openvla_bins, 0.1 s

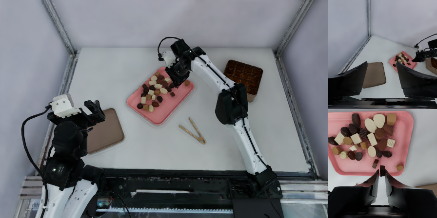R 60 -127 1080, -35 22 91, 62 -67 40, 14. L -275 -11 764, -20 -81 56, 95 -30 -8, 90. Camera 946, -1 -51 -86

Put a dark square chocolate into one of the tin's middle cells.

135 125 122 129 127 127 0 128 128 128 128 128 128 255
